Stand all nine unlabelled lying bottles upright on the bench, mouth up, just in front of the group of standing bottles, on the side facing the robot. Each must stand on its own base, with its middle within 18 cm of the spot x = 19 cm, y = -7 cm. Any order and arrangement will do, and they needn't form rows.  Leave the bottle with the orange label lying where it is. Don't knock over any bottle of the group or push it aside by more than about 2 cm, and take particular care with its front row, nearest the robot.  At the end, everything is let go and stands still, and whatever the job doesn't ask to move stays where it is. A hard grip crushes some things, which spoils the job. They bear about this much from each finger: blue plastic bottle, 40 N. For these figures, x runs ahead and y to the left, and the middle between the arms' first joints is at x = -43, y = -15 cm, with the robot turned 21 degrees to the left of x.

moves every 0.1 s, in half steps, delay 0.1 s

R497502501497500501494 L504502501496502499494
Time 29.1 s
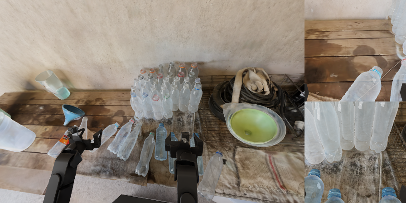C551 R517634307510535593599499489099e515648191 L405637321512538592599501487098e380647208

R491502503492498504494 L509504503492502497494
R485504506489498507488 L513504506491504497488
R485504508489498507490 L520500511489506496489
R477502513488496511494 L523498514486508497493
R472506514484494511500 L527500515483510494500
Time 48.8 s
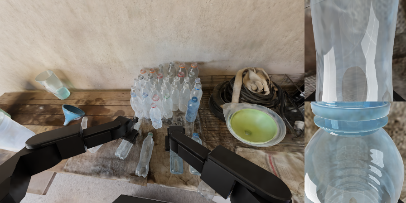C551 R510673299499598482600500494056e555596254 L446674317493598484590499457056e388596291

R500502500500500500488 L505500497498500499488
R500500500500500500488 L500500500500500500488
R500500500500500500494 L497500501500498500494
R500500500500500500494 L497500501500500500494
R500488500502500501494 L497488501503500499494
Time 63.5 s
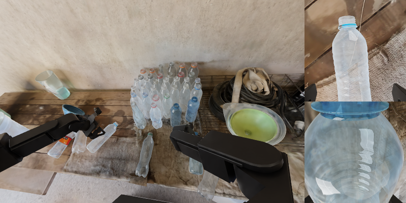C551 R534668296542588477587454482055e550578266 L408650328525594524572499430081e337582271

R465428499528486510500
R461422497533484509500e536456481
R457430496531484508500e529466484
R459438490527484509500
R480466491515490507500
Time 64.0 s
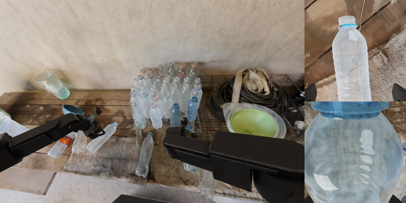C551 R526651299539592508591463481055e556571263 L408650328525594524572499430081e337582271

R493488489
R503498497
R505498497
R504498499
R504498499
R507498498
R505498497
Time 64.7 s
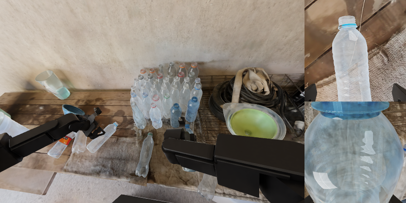C551 R525650297537592509592465482055e558570262 L408650328525594524572499430081e337582271

hold
hold
hold
R494498506510496501500
R490498511518492502500
R484496516528486503500
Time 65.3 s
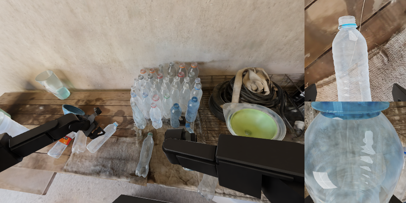C551 R524648300536592518593467481055e559572261 L408650328525594524572499430081e337582271

R482502511530484504500
R475500513530484506500
R474496521533486507500
R471494524535488508500
R471498522533488507500
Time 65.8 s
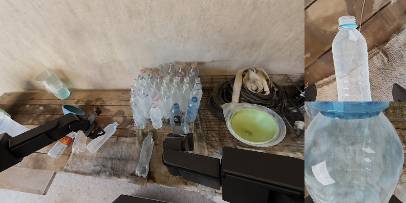C551 R518646308527580554596477485055e562583254 L408650328525594524572499430081e337582271

R468498525533488507500
R469498530533490507500e498566468
R469500530533492507500e494572466
R470508528533494509500
R470508532533494507500
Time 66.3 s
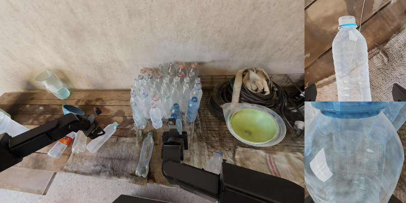C551 R510644316516558580599488489055e561597246 L408650328525594524572499430081e337582271

R467506535535494508500
R472508533535494508500
R478516528533496507500
R483518526530498506500
R483520524527498507500
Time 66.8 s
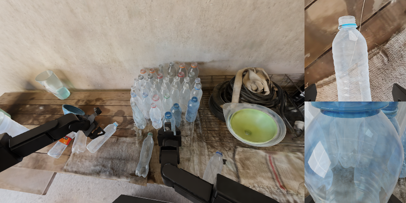C551 R503643323507531595600497493055e558610240 L408650328525594524572499430081e337582271

R487522521523498506500e472552471
R493530515518502504500e472546476
R499536508508504503500
R499536504
R501524503
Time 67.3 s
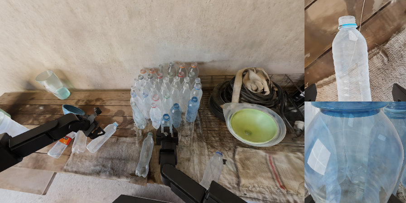C551 R502646326505516599600501495055e553618235 L408650328525594524572499430081e337582271

R497526501
R494528500
R496526499
R496522499
R496522499
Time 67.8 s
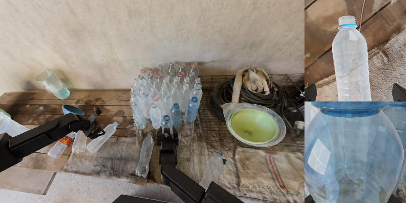C551 R502649326505516598600500494055e552619234 L408650328525594524572499430081e337582271

R496520501
R496520499
R496514499497500501532
R496512501497500501532
R496512499497500501521
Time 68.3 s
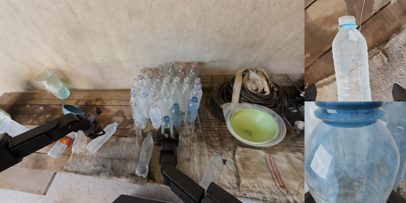C551 R501651326505517598600501495084e552620234 L408650328525594524572499430081e337582271

R496512499
R496508499
R496506499
hold
hold
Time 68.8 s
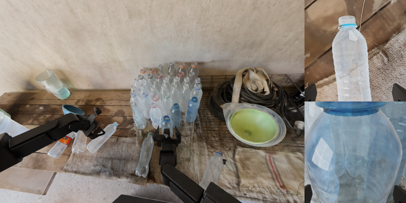C551 R501652326505518598600501495085e552620234 L408650328525594524572499430081e337582271

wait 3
R499500489
R499498478
R494492462494500500500
R486480453487500502500
R481470449482498502500
R475464449480498504500
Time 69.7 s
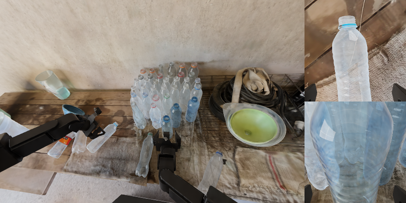C551 R500654315509533594599502490085e552619234 L408650328525594524572499430081e337582271

R468464451475498506500
R464456463474498508500
R463458473473498510500
R458468475471498511500e485478545
R452478480468500513500e475482551
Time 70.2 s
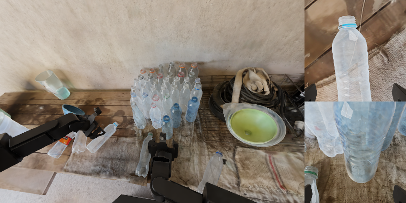C551 R495651306509560580599505485085e552614241 L408650328525594524572499430081e337582271

R445480488470500513500
R444484496470500513500
R451486502471502511500
R453496501468502513500
R461496508473502510500
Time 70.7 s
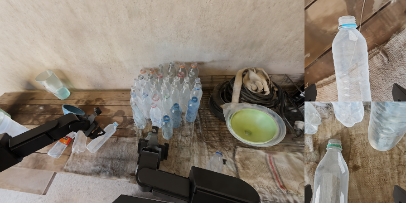C551 R480650302500584554597513480085e544610253 L408650328525594524572499430081e337582271

R482496511484504505500
R489492515487504506500e485500512
R487496508485504508500e487502506
R489496513490506505500
R486500504488502504500
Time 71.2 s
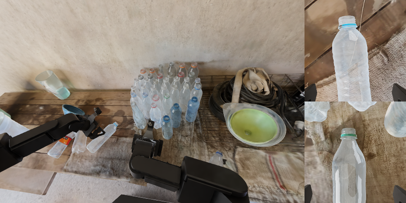C551 R475651303496591541596515476085e540608258 L408650328525594524572499430081e337582271

R496498507495502503500
R496492511495502503500
R493494508490502505500
R488492511489502507500
R494492511494502504500
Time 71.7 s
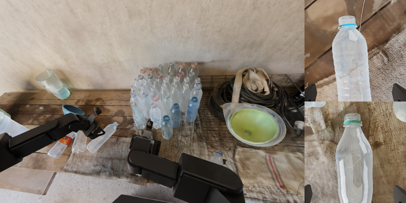C551 R473652302492594532595517474085e538608259 L408650328525594524572499430081e337582271

R501492511e496504501
R501492509e496504499
R501494509
hold
hold
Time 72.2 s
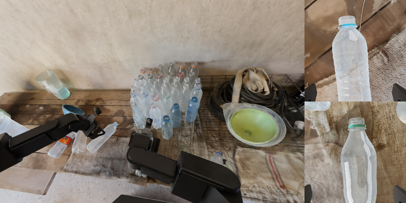C551 R473651304492594532595517473085e537608260 L408650328525594524572499430081e337582271

R501496503
R501496503
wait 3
R499514497488494498500 L496514499491494508500
R496528492476490496500 L492528497482488517500
R498548493470492494500 L499550497475488519500
R496556494468492494500 L518562496473492518500
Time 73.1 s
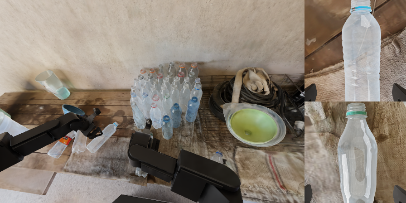C551 R471657301491598515597512478085e535607261 L402656328510599512578500437081e341583274

R498566489465494492500 L518570496470496521500
R504568493465498490500 L510570495470500521500
R505556497469500492500 L506558502475498519500
R507548498473502493500 L506550500477498518500
R506534500481502494500e480480523 L510536501485500512500
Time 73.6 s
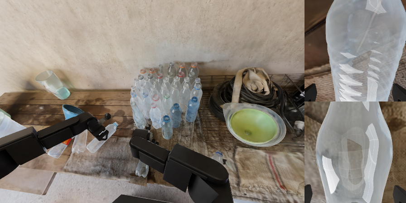C551 R470671298494599486598502478085e530606265 L401671326492599489579499439081e353587281

R506526502489502496500e485478520 L516526501492500506500
R508510509 L515514501e528490518
R503504505 L515510499e523486518
R500504500499500497494 L514500503499506502494
R498502499498500499494 L519500500498504499494
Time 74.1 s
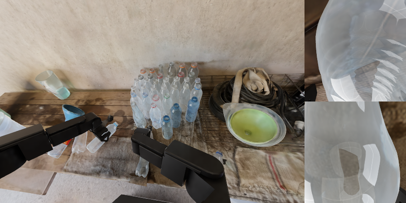C551 R471674298496598483598500478083e528605267 L401673326490599486580500440079e358587284

R498500499498498499488 L522502497498502499488
R500500500500500500488 L522502497499502497488
R499500502500500500488 L518502498499504497488
R500498500500500500488 L507500498500502500488
R500498500500500500488 L503500499500500500488
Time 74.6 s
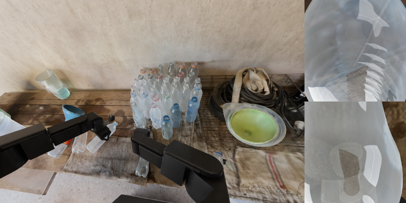C551 R471674298496598482598500478059e527604267 L403674326490598485579499439057e359587285

R499498502500500500488 L503500499500500500488
R500500500500500500488 L503500499500500500488
R500500500500500500488 L503500499500502500488
R500500500500500500488 L503500499500502500494
R500500500500500500494 L502500501500500500494
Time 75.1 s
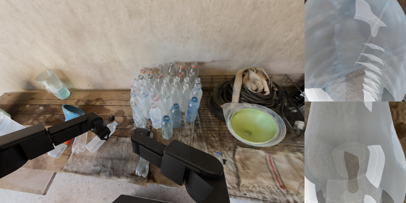C551 R471674299496598483598500478055e527604267 L403674326490598485579499439055e359587285

R498500499500500500494 L502500501500500500494
R498488499502500501494 L503488499503500499504
R498478499503498503504 L500476500503500497500
R498452499515498507500 L497450497512502489500
R497434497523500512500e546484488 L492428499521500482500
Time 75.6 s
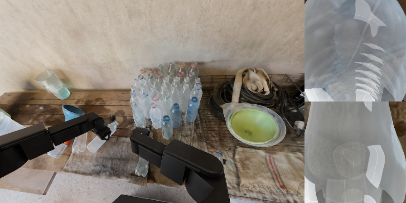C551 R470669298494599488598503478055e530603267 L406669325495599490578498438055e354584283

R502418494531500515500e558488479 L477408499529498478500
R502408494535500516500 L477400499533498477500e407450452
R493416496535500516500 L489410494531502477500e421458452
R493430489530502517500 L493420489527504477500
R497462491518500510500 L492454491515500488500
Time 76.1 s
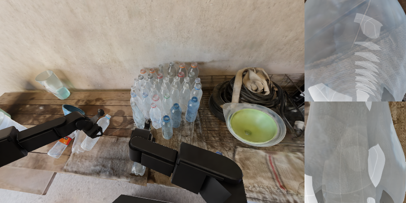C551 R469650299484598514596519479055e538602264 L404650325513598514578498438055e341578276

R504488489505500504500 L487480494
R507498498 L492496497
R508500501 L494496498
R508498501 L494496498
R508498501 L492496499
